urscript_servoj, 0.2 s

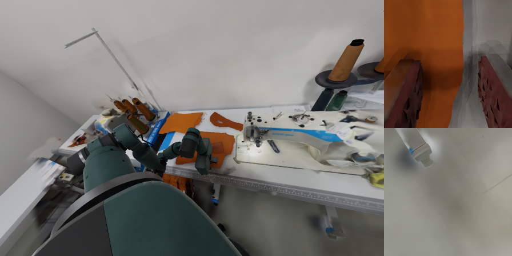R joints 117 -90 74 75 -8 -52 -158, 556 -398 -184, 48 1 -88, -3 -100 -3, 86. L joints -108 -75 143 -144 -6 128 -4, 402 331 23, 1 -1 -100, -81 -59 0, 22. Base. Head 52 56. Camera 288 41 644, 26 66 -71, 72 -62 -31
servoj([2.0483, -1.5702, 1.2872, 1.3156, -0.1349, -0.9063, -2.7537]) # right
rq_move(0) # right
servoj([-1.8781, -1.3091, 2.4909, -2.5115, -0.1055, 2.2327, -0.0691]) # left
rq_move(190) # left
set_base([0.000, 0.000, 0.0000])
set_head([0.9009, 0.9775])

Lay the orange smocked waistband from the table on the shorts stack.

servoj([-1.9700, -1.3523, 2.4592, -2.5420, -0.1942, 2.3575, -0.0829]) # left
rq_move(156) # left
set_base([0.000, 0.000, 0.0021])
